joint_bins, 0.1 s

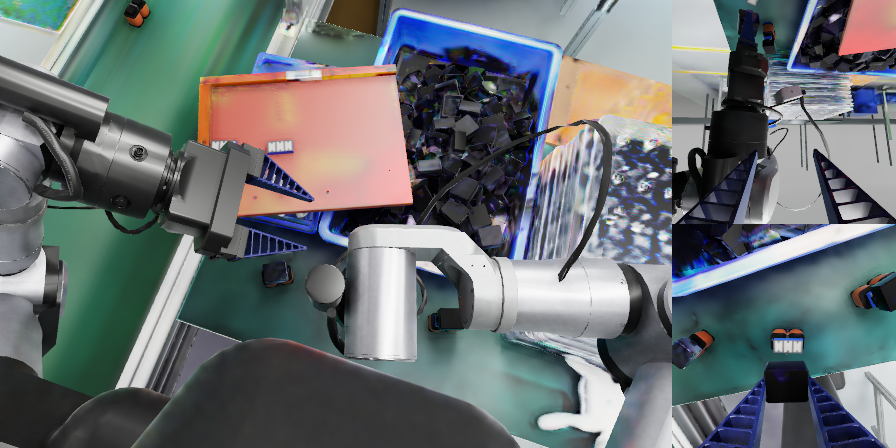R joints -86 -38 75 -124 -75 86 30, 240 -20 131, 11 2 -99, -24 -97 -5, 41. L joints -28 44 17 -134 103 92 -70, 289 78 349, 14 -81 -57, 98 17 0, 57. Camera 143 -10 835, 30 10 -95, 30 -95 0

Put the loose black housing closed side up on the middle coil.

127 134 131 129 132 132 136 72 128 128 128 128 128 128 128 141
